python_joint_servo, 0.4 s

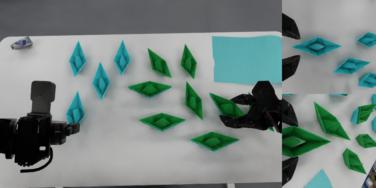R joints -29 -68 51 -94 -45 20 27, 473 -288 32, 42 52 -74, 78 -63 1, 67. L joints -36 71 -51 -129 122 34 67, 383 236 114, 41 -2 -91, -5 -100 0, 37. Camera 152 1 857, 42 1 -91, 1 -100 0
right.servo_j([-0.498, -1.188, 0.897, -1.648, -0.778, 0.344, 0.463])
right.gripper.move(0.067)
left.servo_j([-0.629, 1.245, -0.890, -2.252, 2.130, 0.598, 1.171])
left.gripper.move(0.037)

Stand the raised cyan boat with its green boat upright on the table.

right.servo_j([-0.446, -1.164, 0.846, -1.635, -0.752, 0.348, 0.469])
right.gripper.move(0.079)
left.servo_j([-0.608, 1.222, -0.911, -2.218, 2.089, 0.589, 1.150])
left.gripper.move(0.038)
